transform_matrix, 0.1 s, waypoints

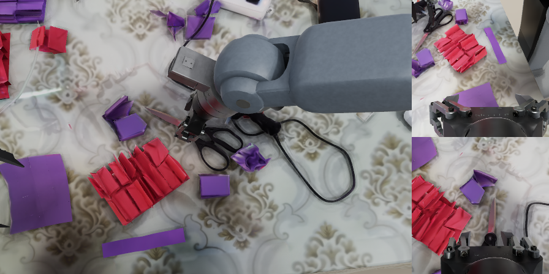R 440 27 63, 15 33 -93, 91 -42 0, 53. L 315 309 126, -11 -49 -86, -98 22 0, 99. Camera 107 19 925, 33 -4 -94, -11 -99 0
right matrix: 0.394 0.906 0.155 0.440 0.844 -0.423 0.330 0.027 0.365 0.001 -0.931 0.063; gripper: 0.053
left matrix: -0.188 -0.976 -0.113 0.315 -0.844 0.219 -0.490 0.309 0.502 0.003 -0.865 0.126; gripper: 0.099

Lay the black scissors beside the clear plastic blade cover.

right matrix: 0.478 0.861 0.176 0.436 0.804 -0.509 0.308 0.014 0.354 -0.006 -0.935 0.063; gripper: 0.054
left matrix: -0.199 -0.973 -0.118 0.315 -0.843 0.231 -0.485 0.310 0.500 0.003 -0.866 0.127; gripper: 0.100
